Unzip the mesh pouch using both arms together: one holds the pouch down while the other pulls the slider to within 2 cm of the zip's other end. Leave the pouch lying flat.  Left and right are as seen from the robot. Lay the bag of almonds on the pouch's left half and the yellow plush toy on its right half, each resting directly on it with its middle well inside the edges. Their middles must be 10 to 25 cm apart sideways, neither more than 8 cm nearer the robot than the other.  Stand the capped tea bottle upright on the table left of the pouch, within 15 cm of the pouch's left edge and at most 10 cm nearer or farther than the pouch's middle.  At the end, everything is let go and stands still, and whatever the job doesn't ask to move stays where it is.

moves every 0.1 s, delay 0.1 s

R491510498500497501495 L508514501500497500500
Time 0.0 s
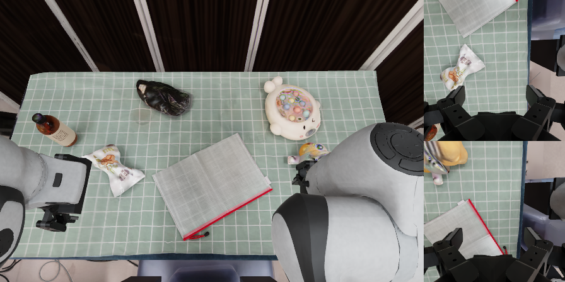C569 R552644266498600494498494400085e552554153 L429640271498600500496500400085e427555153

R482520495500495501495 L517527502500494500500
R468537491500491502488 L530549504500489500500
R456552487500487504492 L543568504499486499500
R447562483500485505485 L550580503498483499500
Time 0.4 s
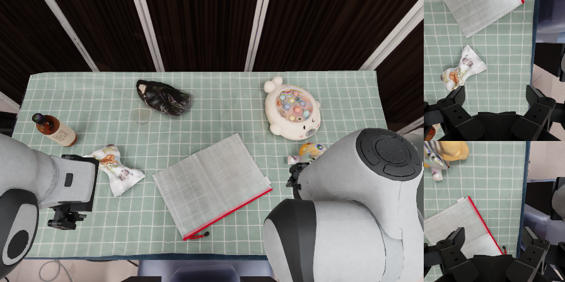C569 R548648266498600495503495400076e553554153 L432645273498600502501502400085e428554155

R444567482499484505492 L552586503497482499500
R444568482499484505484 L552586503497482498500
R445568483498483505492 L552586504497482498500
R445569483498483505484 L552585505497481498500
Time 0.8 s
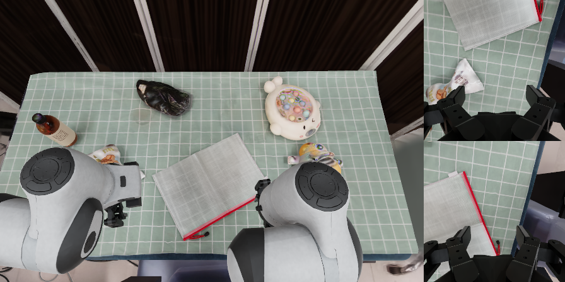C569 R533665261495600496518498402060e556553157 L446668274498600503518503402085e430550169

R445569483497483504491 L552585504497481498500
R445570483497484504484 L552584504497481497500
R445571483497484504492 L550582504497482498500
R448570484497484503485 L542571506497485498500
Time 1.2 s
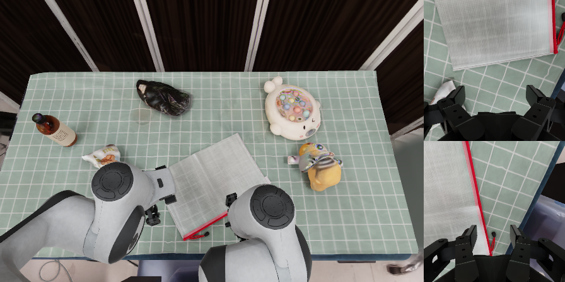C569 R517682257491600497534500406043e555549172 L461690275498600504536504407085e434548194

R451569484497485503492 L537561508496487498500
R459561486498487502489 L525541508496491498500
R464552490498489501500 L514525507497495498500
R476536496498493500500 L506512506
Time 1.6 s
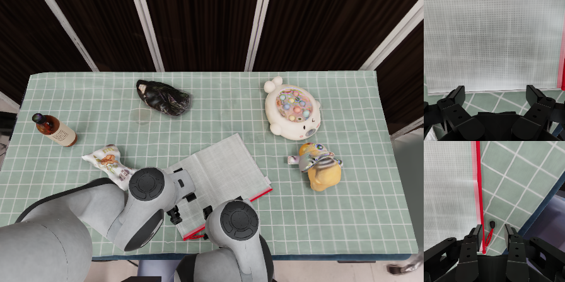C569 R503698252488599496548502412030e546547192 L470706275500600501546501411085e436552216

R485523499498496500500 L502505504
R492513501 L500502502
R495508501 L500502500
R497506500 L500503500
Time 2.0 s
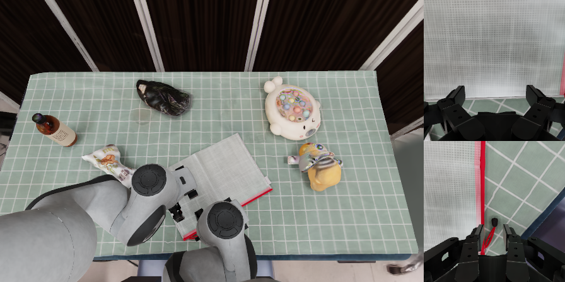C569 R499704252488599494551501414028e539549202 L471708277500600500547500412085e436554220

R498506500 L500503500
R498506499 L501503500
R498506499 L501502499
R498505499 L502502499
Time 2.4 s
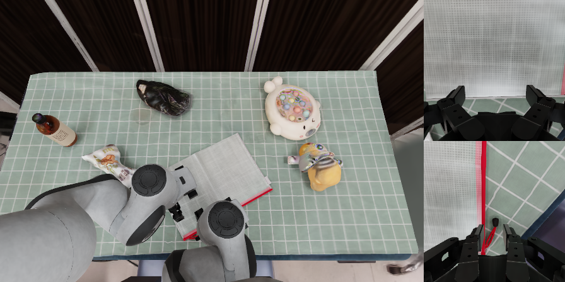C569 R499705252487599494552501414028e539550202 L471708277500600500548500412085e436554220

R498503500 L502502499
hold
hold
hold
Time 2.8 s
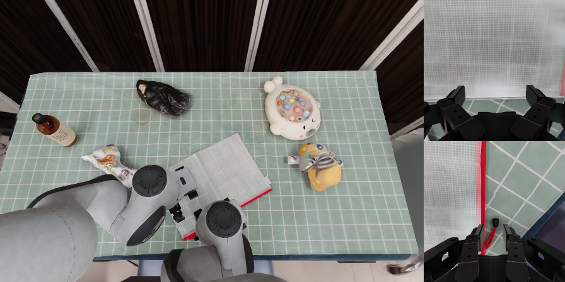C569 R498706251488599493552500415028e537550204 L471708276500600500547500412085e436554221

R501498500
R501498500
R501498500
R501498500
R501498500
R501498500
R501498500
R501502497500501500490 L500503501
R502506494500501500490 L501507502
R502509494500501500491 L501510502
R502513494 L502512502
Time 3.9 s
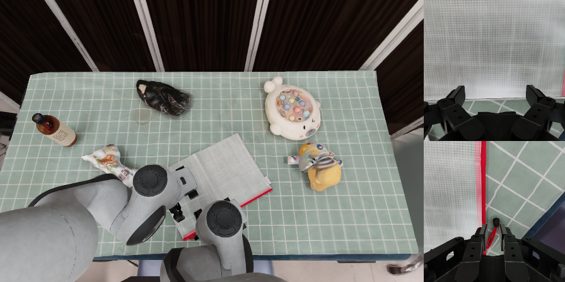C569 R498706252487599493551501414018e537550204 L471709277500600500547500412085e436554221

R502514495 L502512501
R502514496 L502510501
R502512497 L502507501
R500510498 L502504501
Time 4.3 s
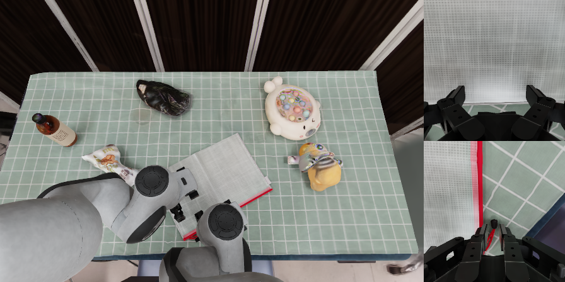C569 R499708251487599494551501414018e536551205 L471712277500600500548500412085e437556225

R499508498 L501502502
R499507499 L501500502
R498506499
R498506500
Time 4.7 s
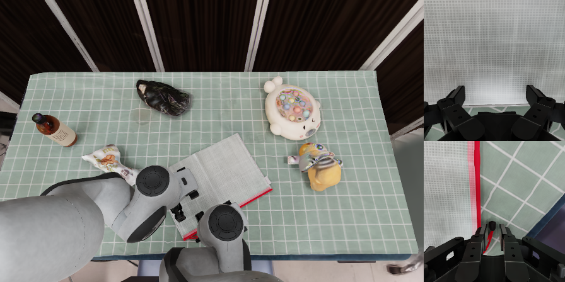C569 R499709250487599493551501414018e535551206 L472713277500600499548500412085e437557226

R498506500
R499505500
R499504500
R499503501
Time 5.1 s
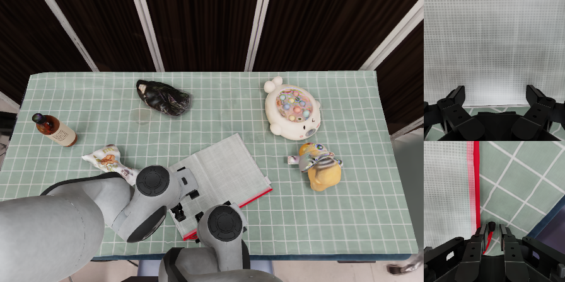C569 R499710250488599493551500414018e534552207 L472713277500600500547500412085e437557226

hold
hold
hold
hold
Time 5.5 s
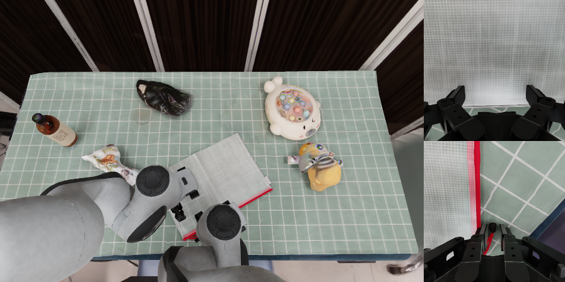C569 R498711250488599493551500414018e533552209 L472713277500600500547500412085e437557226

R500498499
R500498499
R501498499
R501498499
R501498499
R501498499
R501498499
R501498499
R501498499
R501498499500500500482
R501498499500500500482
R501498499500500500484
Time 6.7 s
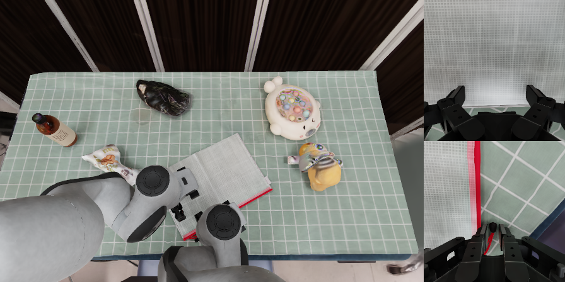C569 R498711250488599493551500414013e533552209 L472713277500600500547500412085e437557226

R501498499500500500491
R501498499500500500491
R501498499500500500491
hold
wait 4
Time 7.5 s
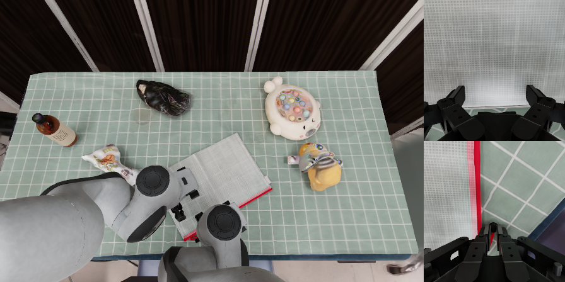C569 R499710250488599493551500414009e533552208 L472713277500600500547500412085e437557226

hold
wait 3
R499499500 L500502500
R499497500 L500504500
R499496500 L500506500
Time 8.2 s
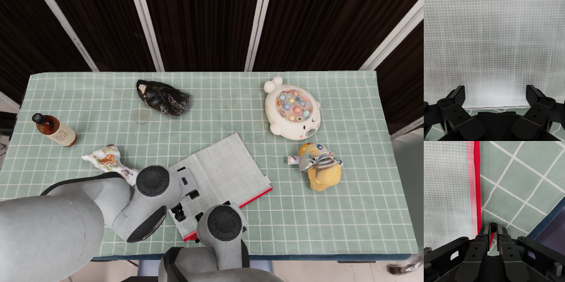C569 R499710250488599493551500414009e534552208 L472713277500600500547500412085e437557226

R500497501 L500506500
R500498501 L501506500
L502506500
L502506500
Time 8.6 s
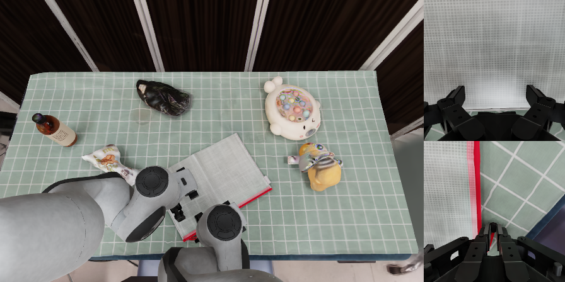C569 R498709250487599493551500414009e534552207 L471714277500600500547500412085e437557227

L502507500
R503498502 L502507500
R505498503 L501507499
R510498505 L501507499
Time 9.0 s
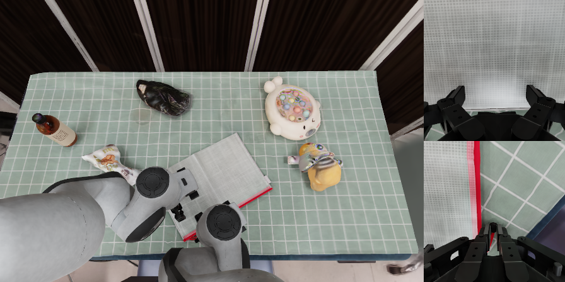C569 R499710250488599493551500414009e534552207 L472714277500600501547501412085e437557227

R514497507 L501507499
R520496511 L501507499
R525495513 L500507499
R531494517 L500507498
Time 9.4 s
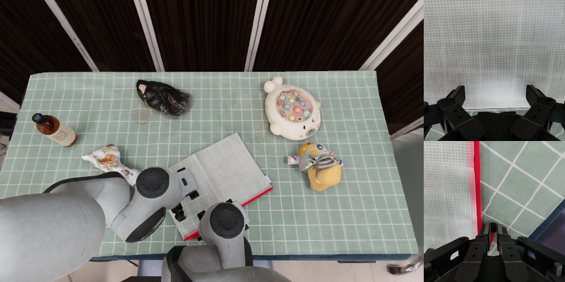C569 R501709252488599493551500414009e535551207 L472714277501600501547501412085e437557227

R535494519 L499507498
R539494521501499499491 L499507498
R541495522502499498491 L499507497
R542495522503499497491 L498507497
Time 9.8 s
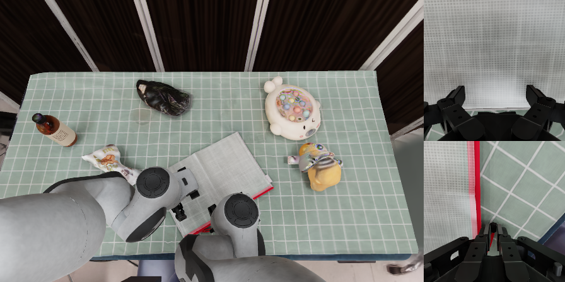C569 R510709257490599493551500414009e538551208 L472714278501600502547501412085e438557227

R543497521503500496491 L498508496
R542498520503501496491 L497507497
R543499520503501496491 L497506497
R543500520503501496491 L497506497
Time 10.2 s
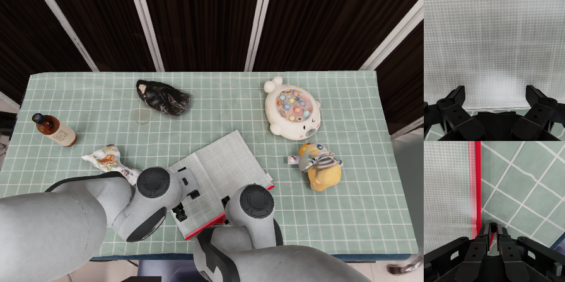C569 R521708263494600496552500415009e542550209 L473714278501600501548501412085e438558227

R544502520503501495491 L497506497
R544503520503501495491 L497506497
R545504520503501495491 L497506497
R545505521502501495491 L497506497
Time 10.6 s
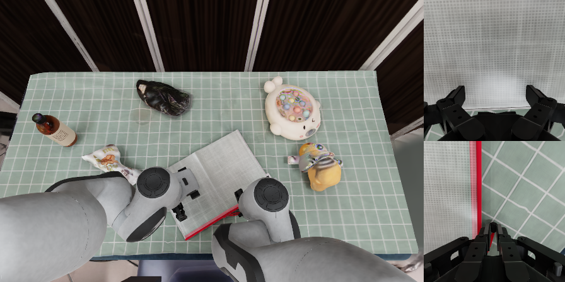C569 R532707268498600499552500415009e546550209 L473714278501600501547501412085e438558227

R546506522502501495491 L497506497
R546507522502501495491 L497506497
R547508523502501494491 L497506497
R547509523502500494491 L497506497
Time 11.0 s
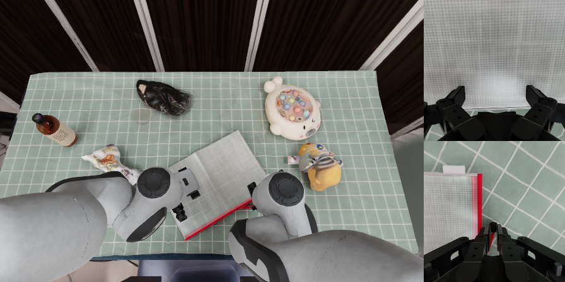C569 R542705274502600503552501414009e549550210 L473714278501600501547501412085e438558227

R548511524501500494491 L496506497
R548513525501500493491 L496506497
R550514526501500493491 L496506497
R551516527501500493491 L496506497
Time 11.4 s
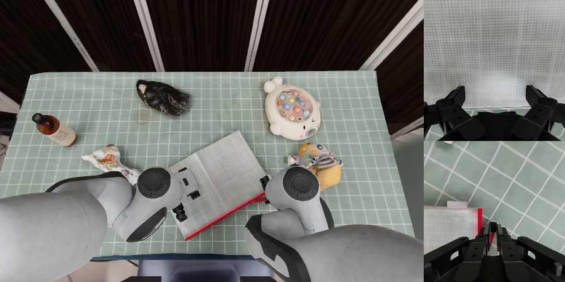C569 R553704279506600506551502414009e551550211 L473714278501600501547501412085e438558227

R552517527501500492491 L496506497
R548519526501499493491 L496506497
R545521524500499493491 L496506498
R537522521500499494491 L496506498
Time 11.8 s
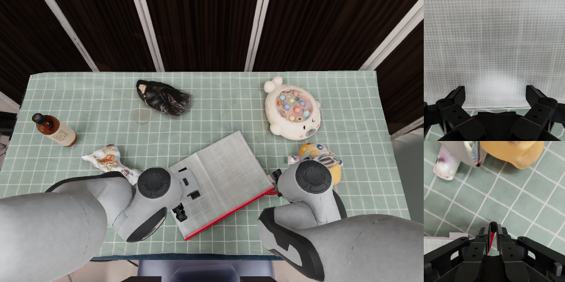C569 R563704284510599508550502413009e552551214 L473714278501600501547501412085e438558227

R532521519500498495491 L496506498
R525519516500497496491 L496506498
R520517513500497496491 L497505497
R517515511500497497491 L497505497
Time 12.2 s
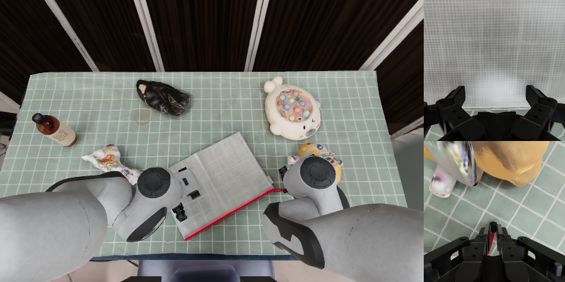C569 R568705286513599508549501413009e552553218 L473714278501600501547501412085e438558228

R515514511500497497491 L497505497
R515513510500497497491 L497505497
R515513510500497497491 L497505497
R514513509499498497491 L497505497
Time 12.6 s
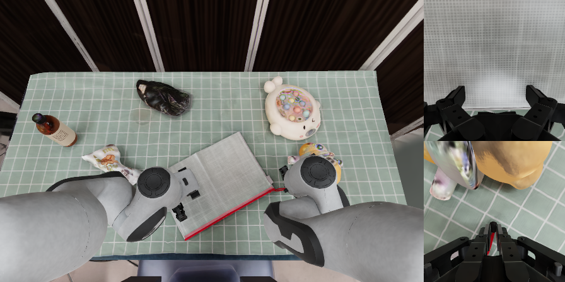C569 R569706287513599509550501413009e552554219 L473714278501600501547501412085e438558228

R511513505499498498491 L497505497
R507512501 L498505497
R504509497 L497505496
R503505496 L497504496
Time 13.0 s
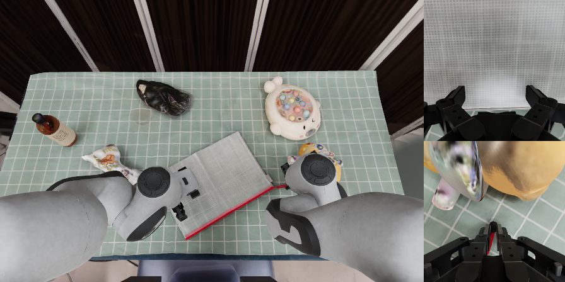C569 R571708290515598510551501414009e551555223 L473714278501600501548501412085e438558228

R503501496 L497504496
R502499497 L496504496
R502498497 L496503496
R502498497 L496503496
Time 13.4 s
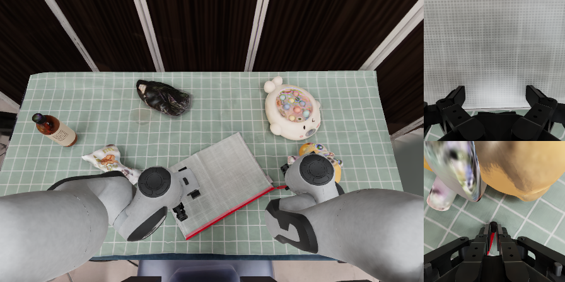C569 R571710290515598509552500414009e550556225 L473715278501600501548501412085e438558228

R501498497 L495503496
R501498497 L495504496
R500498498 L495504496
R500498498 L495504496
R500498498 L494504496
R499498498 L494503496
R499498498 L494503496
R499497498499501500517 L491489497500496500500
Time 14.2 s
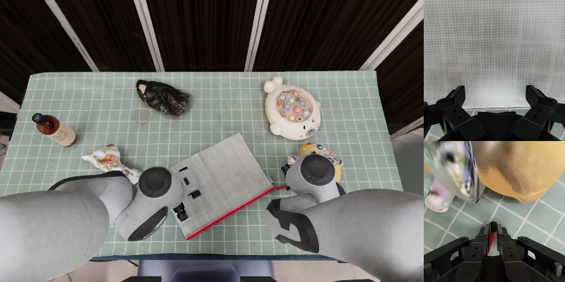C569 R572710289515598509552499414009e551556225 L473715278501600501547501412085e438558228

R499497498499501500517 L489474498500491499500
R499497498500501500517 L477458502502480496500
R496496501501501500508 L467444505504472494500
R492483503501503501500 L456435506506468492500
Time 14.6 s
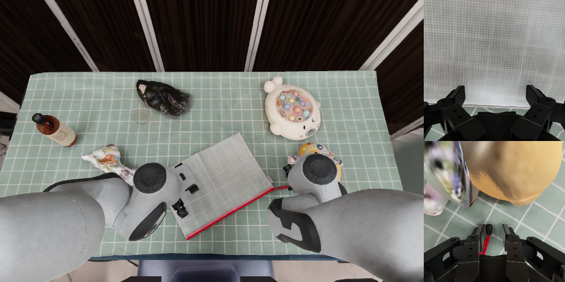C569 R574710288516598507551498414026e551556224 L472712280505600501559498419085e437556225

R490470503501506502500 L449432504507467493500
R490453508501516504506 L444437502506467492500
R490440512502526505506 L444444502505466491500
R489435522502532506510 L442454504504466489500
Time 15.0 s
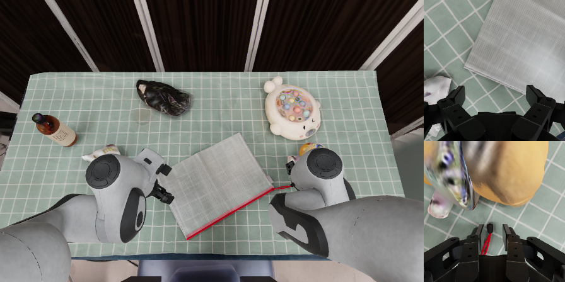C569 R574703290515599505545498411029e553553218 L459696285513599508584494446085e434550209

R488436529502535507505 L441462507504466488500
R488450541501536506509 L440471509502466486500
R489465551500536505505 L441476510502467485500
R490484553499532503507 L443481511501467483500
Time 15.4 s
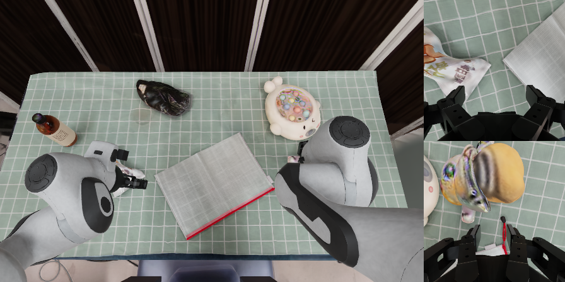C569 R573683297509600502513501401039e556549205 L440688290519597516597484482085e431548199

R491499551498528501500 L446483515501468482500
R493511538498519499500 L448484519500468480500
R494518526497512498500 L449487523500469480500
R495520516497507497500 L448490526499468479500
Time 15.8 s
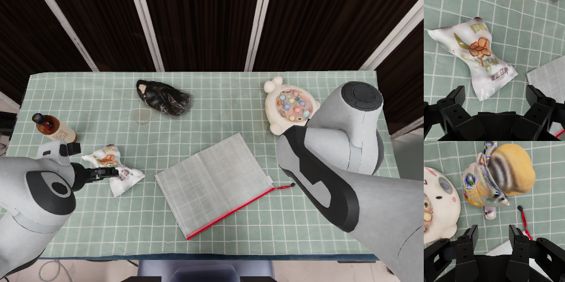C569 R573676309505600501490502401044e555550209 L421685293527594523593469518085e427548200

R494516510498505498500 L449494528498468478500
R494513509499504498500 L455495528497471479500
R493510508499504498500 L461496527497474480500
R494509508499503498500 L479495523499483486500
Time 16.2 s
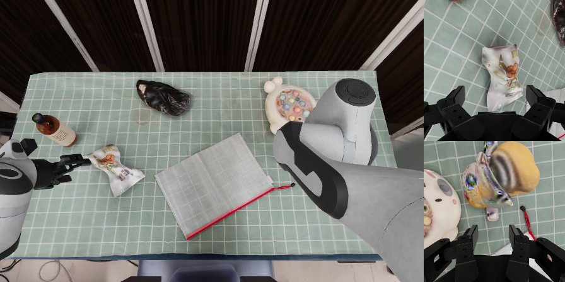C569 R572679310506600499487500401044e553551213 L402685298535589529576455547085e421549206

R496508507 L495493518501490491500
R499506505 L507491515503496494500
R501503502 L513489512504498495500
R502500500 L513487510504499496500
